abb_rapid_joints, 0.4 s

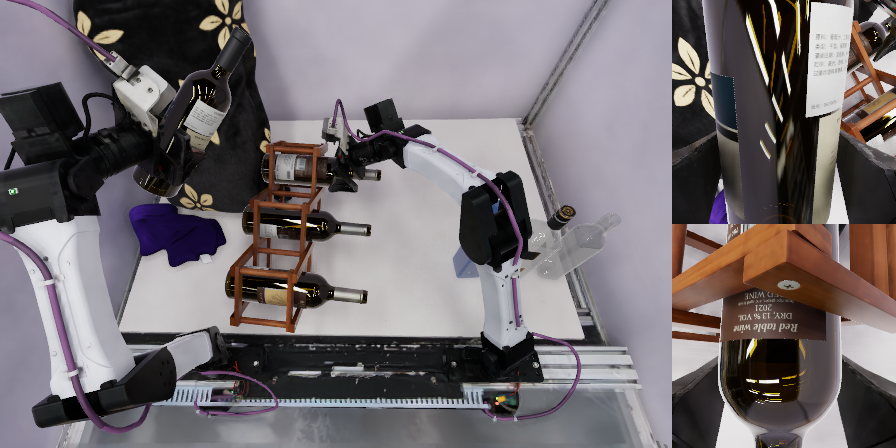R joints 28 125 106 -28 -45 -38, 429 47 147, 8 86 -51, 100 -9 0, 75. L joints 14 69 101 -61 41 37, 293 283 426, 80 -48 -36, -58 -77 -27, 75. Camera -112 13 853, 49 3 -87, 1 -100 -3
T_ROB_R: MoveAbsJ [28.0,125.4,106.1,-27.6,-45.3,-38.1], vmax, fine, tool0;
T_ROB_R: g_MoveTo 74.6;
T_ROB_L: MoveAbsJ [14.2,69.3,101.2,-60.6,40.9,37.1], vmax, fine, tool0;
T_ROB_L: g_MoveTo 74.8;

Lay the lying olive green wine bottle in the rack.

T_ROB_R: MoveAbsJ [28.9,126.7,106.5,-25.6,-44.4,-36.9], vmax, fine, tool0;
T_ROB_R: g_MoveTo 34.1;
T_ROB_L: g_MoveTo 34.3;
